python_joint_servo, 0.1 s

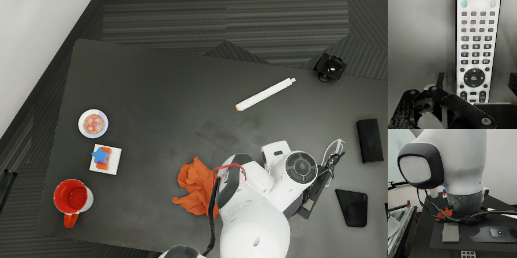R joints -15 16 -14 -144 10 157 -103, 400 -223 25, -2 2 -100, -91 42 2, 88. Camera 257 -17 1308, 22 2 -98, 9 -100 0
arm.servo_j([-0.254, 0.280, -0.236, -2.508, 0.176, 2.746, -1.791])
arm.gripper.move(0.088)

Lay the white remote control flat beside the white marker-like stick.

arm.servo_j([-0.264, 0.314, -0.222, -2.506, 0.193, 2.798, -1.807])
